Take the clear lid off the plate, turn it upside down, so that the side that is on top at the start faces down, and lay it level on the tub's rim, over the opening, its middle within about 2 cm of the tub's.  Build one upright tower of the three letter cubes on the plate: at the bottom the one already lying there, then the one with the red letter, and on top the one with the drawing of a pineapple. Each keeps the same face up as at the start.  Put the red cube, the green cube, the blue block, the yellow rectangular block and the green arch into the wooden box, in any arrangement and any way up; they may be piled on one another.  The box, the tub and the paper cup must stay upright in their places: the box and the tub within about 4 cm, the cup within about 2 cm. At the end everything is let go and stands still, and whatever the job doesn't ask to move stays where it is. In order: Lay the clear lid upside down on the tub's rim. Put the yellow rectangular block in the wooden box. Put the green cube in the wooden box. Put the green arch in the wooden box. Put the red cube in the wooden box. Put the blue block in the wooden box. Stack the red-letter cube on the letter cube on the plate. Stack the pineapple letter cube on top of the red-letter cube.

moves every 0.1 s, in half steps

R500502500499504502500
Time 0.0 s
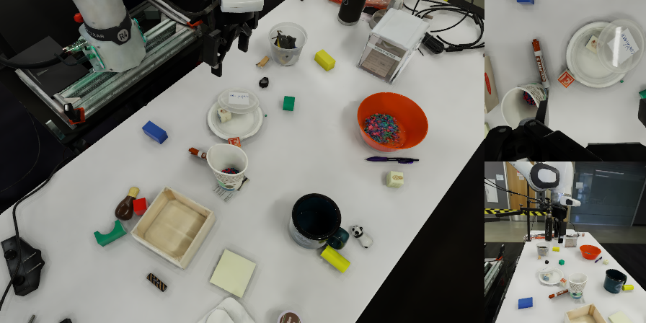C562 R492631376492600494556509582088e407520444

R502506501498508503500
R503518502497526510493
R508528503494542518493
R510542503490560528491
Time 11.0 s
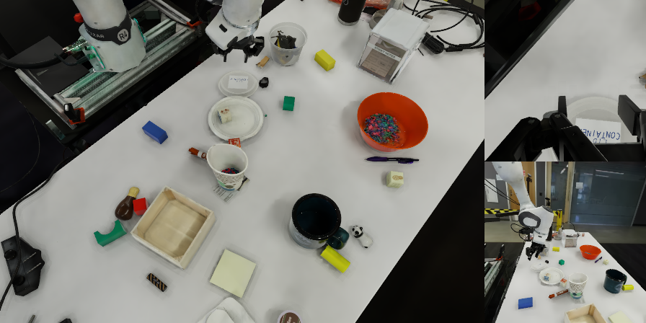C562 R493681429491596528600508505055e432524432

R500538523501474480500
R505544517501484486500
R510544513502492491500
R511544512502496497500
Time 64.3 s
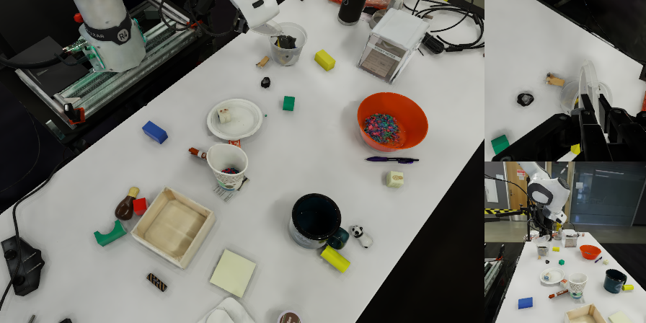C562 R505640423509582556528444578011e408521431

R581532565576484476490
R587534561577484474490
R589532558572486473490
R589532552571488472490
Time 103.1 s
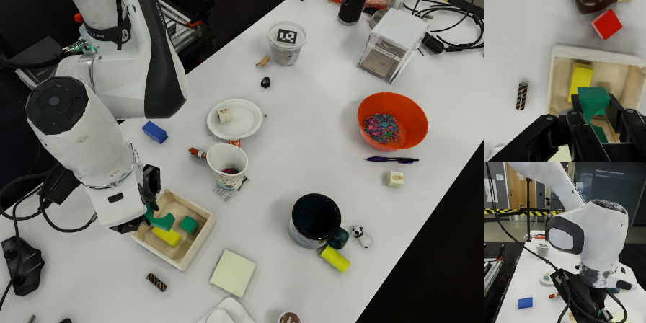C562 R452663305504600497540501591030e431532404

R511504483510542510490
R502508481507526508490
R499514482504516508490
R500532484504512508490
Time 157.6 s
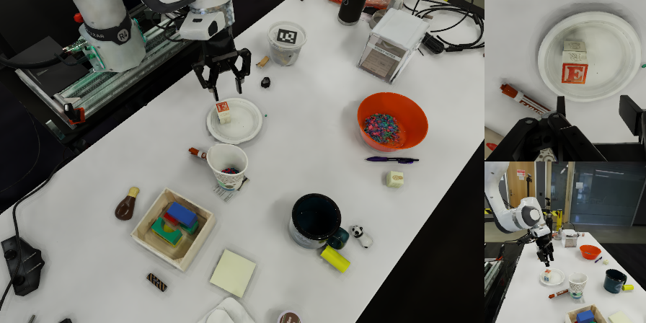C562 R491666383513593466592501540057e418521433

R660544440499436507500
R686564433501428508494
R701580430503424510494
R704584430505424509495
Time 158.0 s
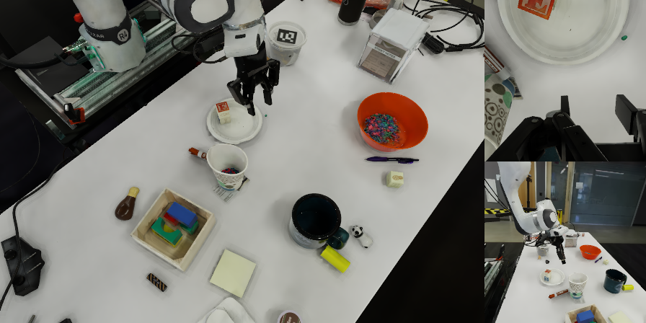C562 R513669374519593468574508567050e431526420

R705582428507426508500
R703568421508434506500
R698554415508440503500
R693534408509448502500
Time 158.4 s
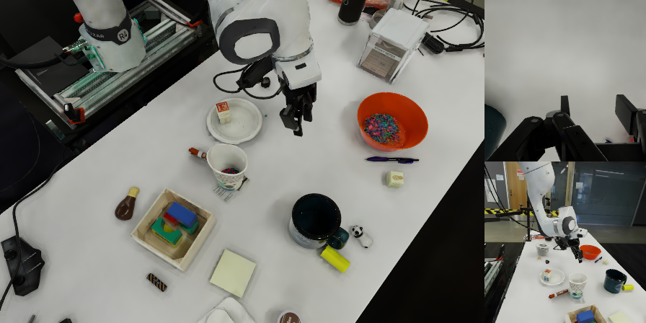C562 R539674363524594476549509586050e443538404

R690520406510454500500
R688508402513460500500
R686504400514464501500
R681514404516468500500
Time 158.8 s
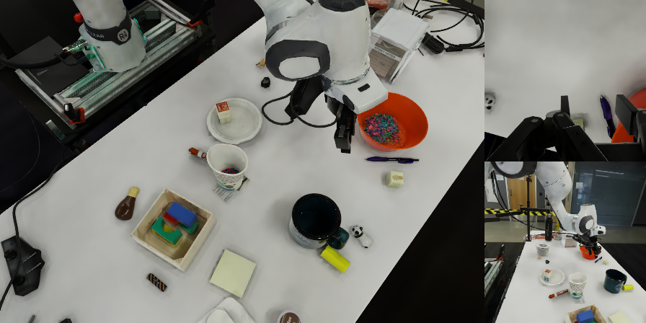C562 R564669350526595484532507594050e450551392

R677526408516470500500
R655556424514474498500
R637584437513478500500
R605598461511484499500
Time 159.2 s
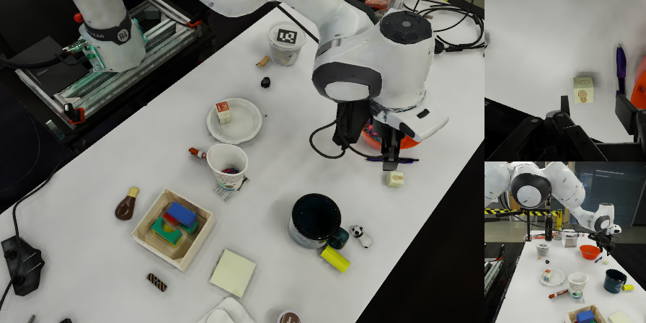C562 R583669339528596491522503598050e459568385

R577598477508490499500
R551582487506492499500
R532560492503494500500
R521544496
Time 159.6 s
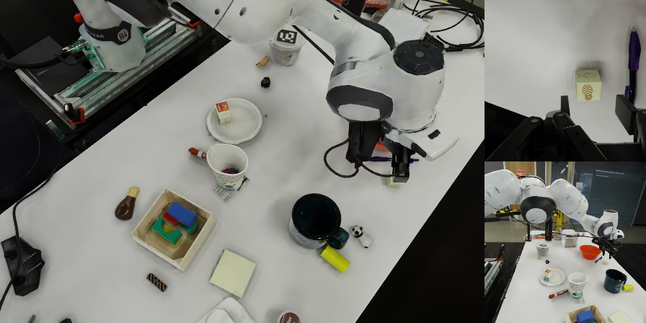C562 R589676337529596494520500598050e465581385

R514534498
R510534503502494501500
R509534505502494501500
R508532503
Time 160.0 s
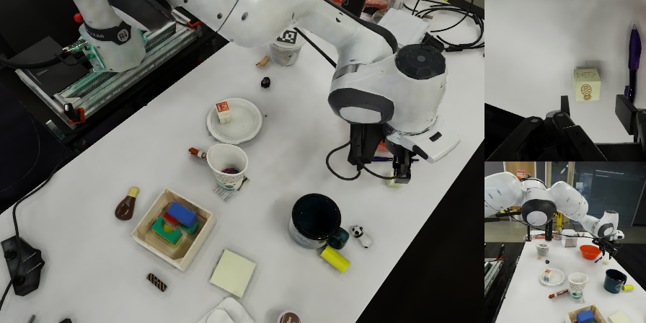C562 R590678337529596495519499598050e466583385

R504524498
R502512494
R502500494
R501494496
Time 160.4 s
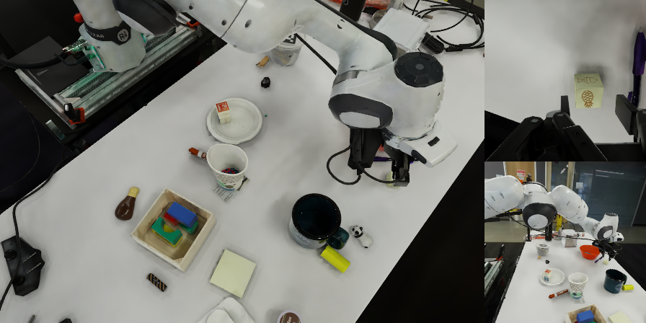C562 R591681337529596495518499598050e467586385

R500494497
R497496500
R496498502
R496500502
R496500502
R496500502
R496498502
R498498503
R498498503
R498498503
R498498503
R497498500
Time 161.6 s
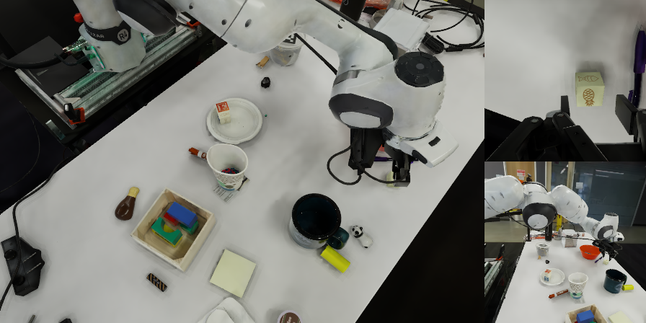C562 R591680337529596495518499598050e467586385

hold
hold
hold
hold
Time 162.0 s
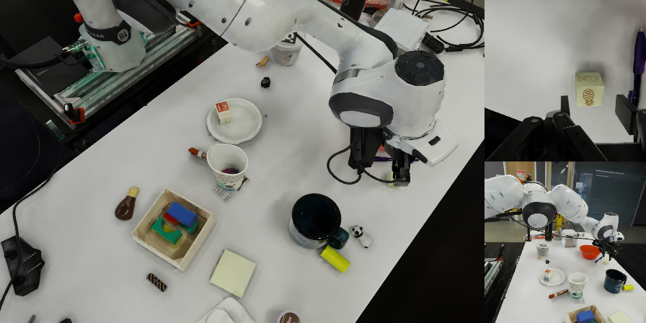C562 R591680337528596495518500598050e467585386

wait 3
R503504500
R506506499
R510518497
R514528496
R518542496
R522554497
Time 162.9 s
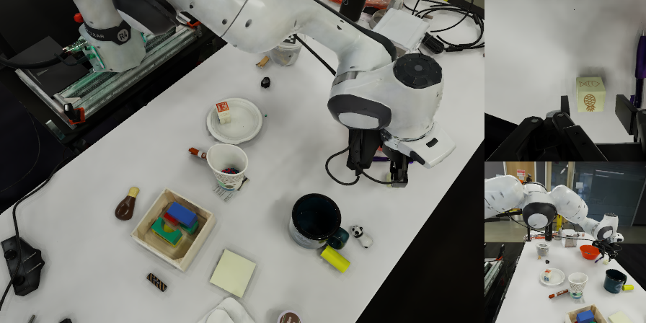C562 R590682337528596495518500598050e467586386

R527552496
R529546492
R527532491
R523522490
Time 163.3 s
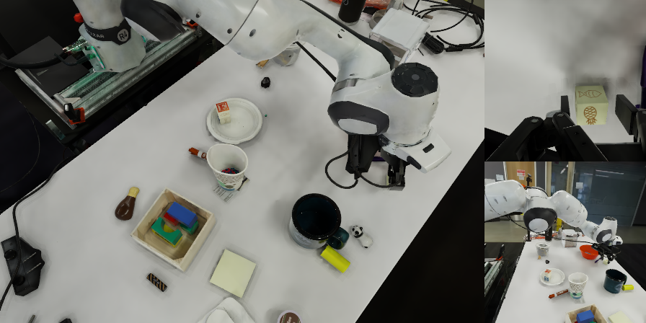C562 R591687337527596495519500598050e469590386

R520516491
R519514492
R518512494
R518512494
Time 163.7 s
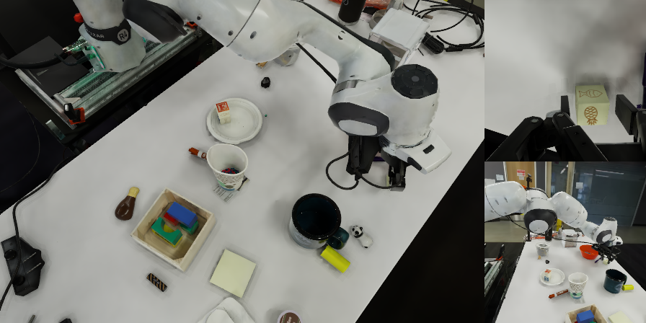C562 R592688337528596495518499598050e470592387

R516510492
R513502487
R510492485
R505486484
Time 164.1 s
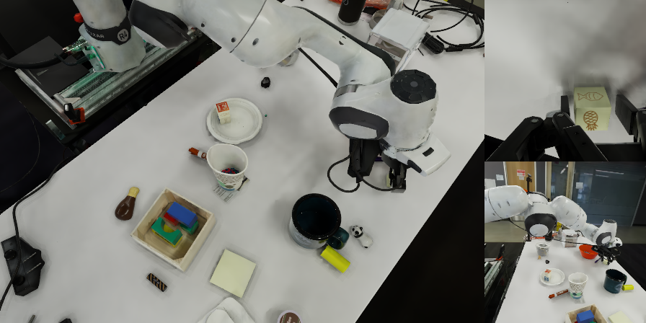C562 R594691337529596495518499598050e471595388

R502486488
R498490496
R496496502
R493500505
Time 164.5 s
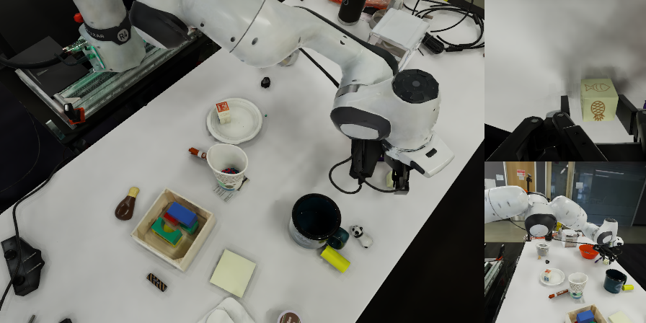C562 R594689335530595495518500598050e471596388

R495500506
R496500505
R498498503
R498498503
